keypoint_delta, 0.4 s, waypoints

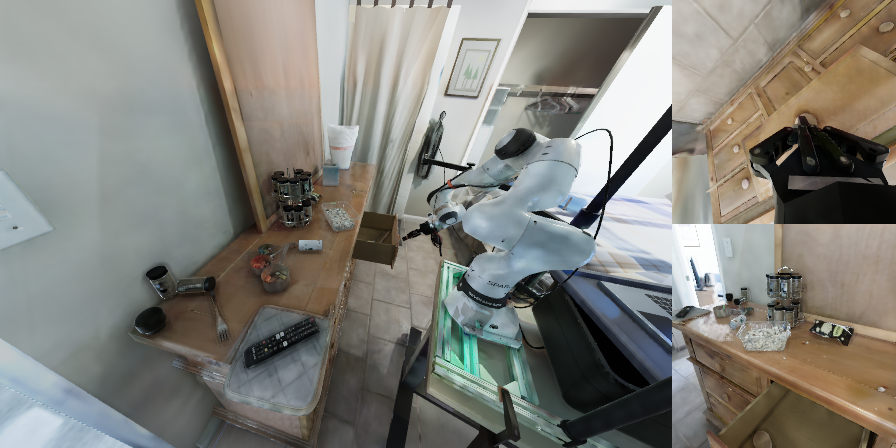R 447 695 952, -69 70 16, -62 -46 -64, 0. Camera 801, 2 54 84, 100 -4 0

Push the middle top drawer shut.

R431500517498498499503502505
